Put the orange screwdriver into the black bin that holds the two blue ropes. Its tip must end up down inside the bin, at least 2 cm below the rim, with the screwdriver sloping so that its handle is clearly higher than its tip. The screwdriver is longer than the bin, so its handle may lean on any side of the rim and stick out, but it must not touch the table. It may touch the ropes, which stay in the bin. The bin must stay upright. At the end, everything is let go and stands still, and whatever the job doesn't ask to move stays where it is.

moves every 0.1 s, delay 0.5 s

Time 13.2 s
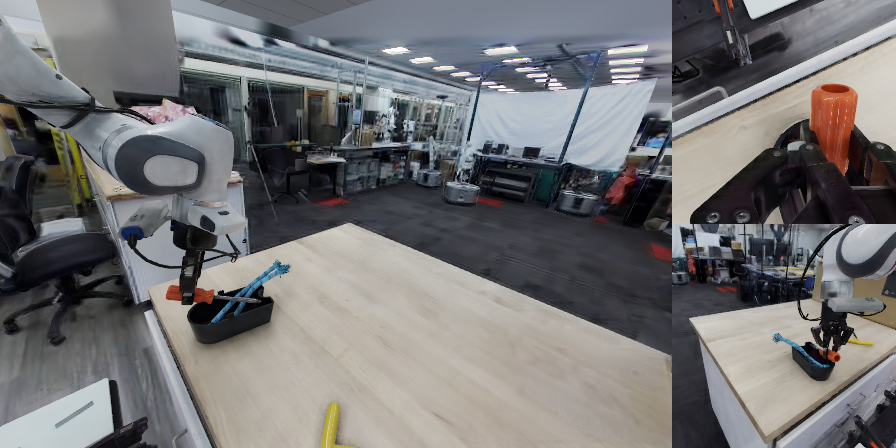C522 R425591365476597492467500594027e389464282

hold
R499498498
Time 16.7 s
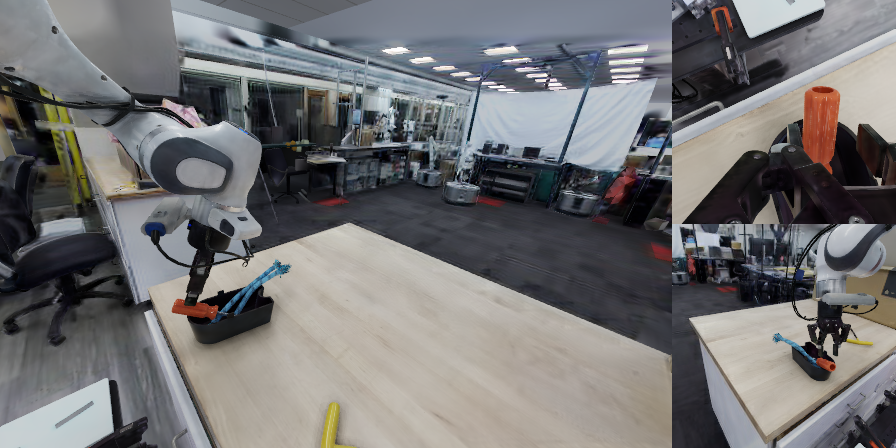C522 R426587366466594489467499594052e393465285

R505494499498502498500
R505496500498502498500
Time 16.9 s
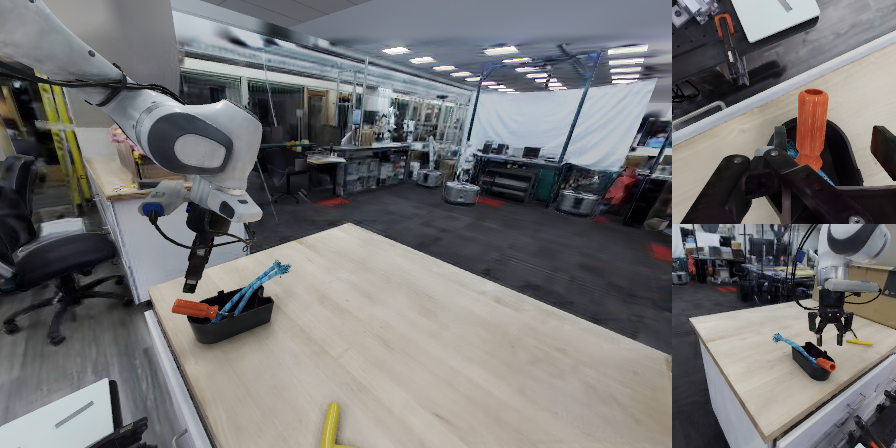C522 R426577367466594490466498594075e390464282

R505497500498502498500
R505497500498502498500
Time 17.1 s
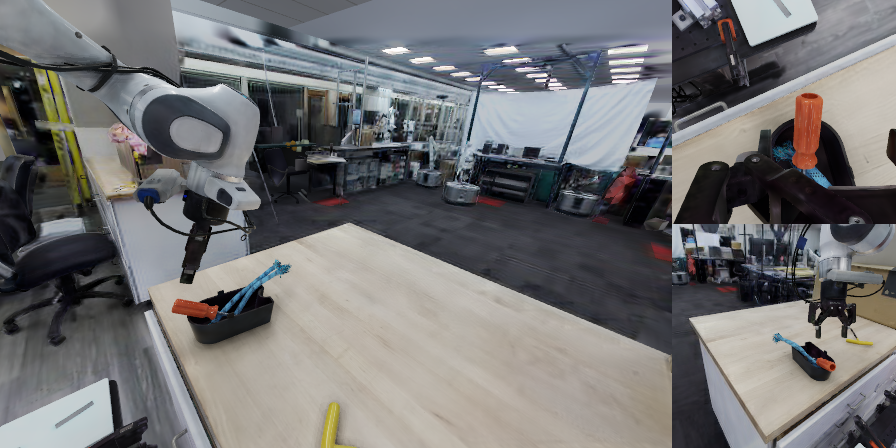C522 R426574367466594490466498594087e389464280

R505497500498502498500
R505497500498502498500
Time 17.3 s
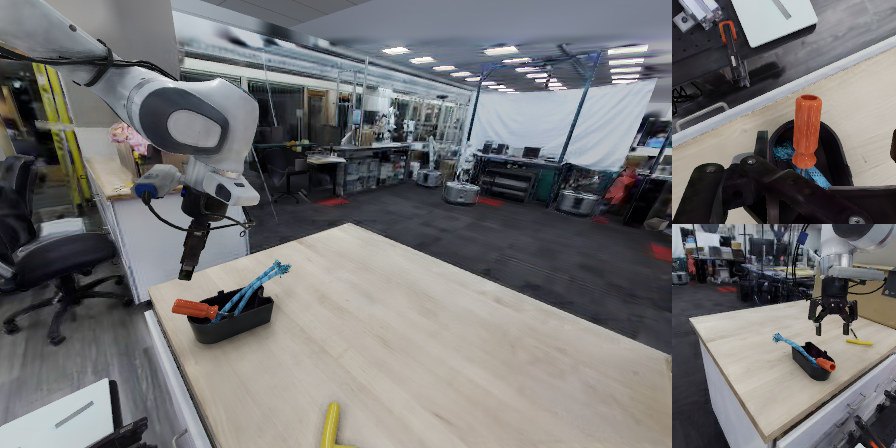C522 R426573366466594490466497594089e388464279

R505498499
R503499499
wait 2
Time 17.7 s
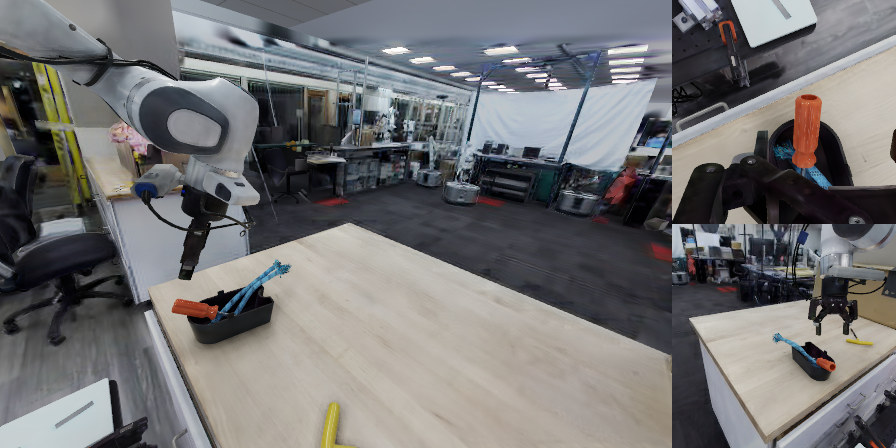C522 R426573367466594490466498594089e388464279

hold
hold
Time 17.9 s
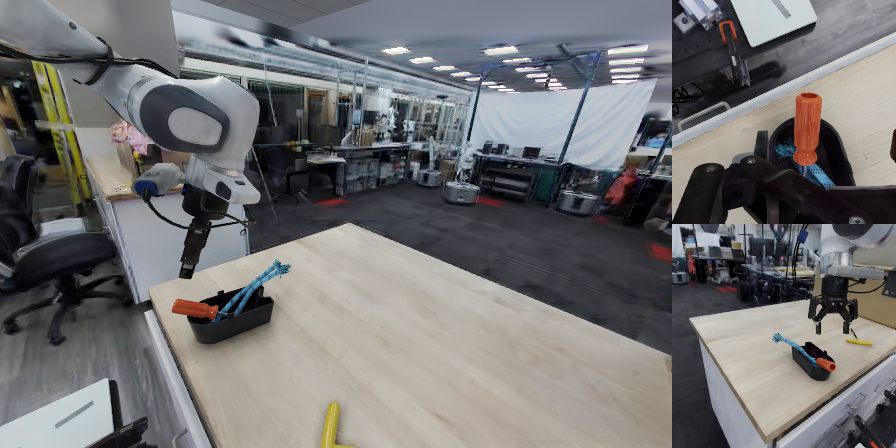C522 R426572366467594490467498594089e388464279

hold
hold
